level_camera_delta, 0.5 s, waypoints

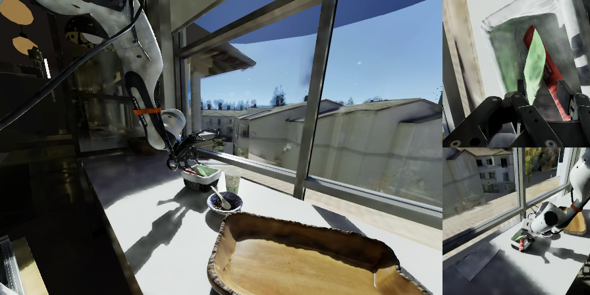R -136 269 719, 50 77 40, -61 64 -47, 42. Camera 388, 0 22 97, 100 -2 0

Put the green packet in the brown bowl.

R519526515500501500501
